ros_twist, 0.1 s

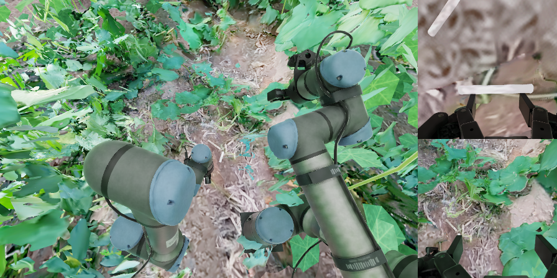R 378 -297 462, 47 2 -88, 2 -100 -1, 88. L 281 -33 4, 8 -9 -99, 99 9 7, 57. Camera -90 -13 1038, 48 -3 -87, -4 -100 1

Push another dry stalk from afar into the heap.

right_twist: {linear: {x: 0.000, y: 0.000, z: 0.000}, angular: {x: 0.00, y: 0.00, z: 0.00}}
right_gripper: {position: 0.088}
left_twist: {linear: {x: -0.001, y: 0.006, z: 0.000}, angular: {x: 0.00, y: 0.00, z: 0.00}}
left_gripper: {position: 0.056}
